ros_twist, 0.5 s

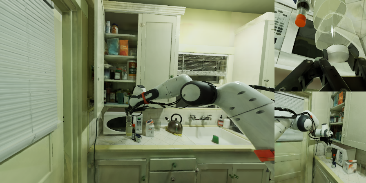R 855 172 305, 53 9 -84, -15 99 1, 40. Camera 14 460 585, 91 -40 -5, -40 -92 3

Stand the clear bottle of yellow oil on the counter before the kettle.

twist: {linear: {x: -0.048, y: -0.109, z: 0.034}, angular: {x: 0.00, y: 0.00, z: -0.12}}
gripper: {position: 0.000}
